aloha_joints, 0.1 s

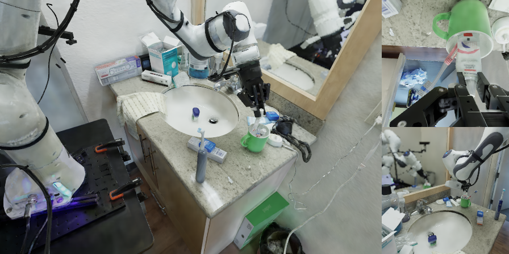R joints 13 30 -18 -102 -39 125 106, 647 -170 156, -2 -64 -77, 100 6 -7, 21. Camera 170 -516 606, 37 61 -70, 87 -50 2
[0.227, 0.524, -0.321, -1.776, -0.679, 2.185, 1.855, 0.24]

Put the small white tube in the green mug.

[0.223, 0.565, -0.319, -1.775, -0.676, 2.220, 1.885, 0.00]
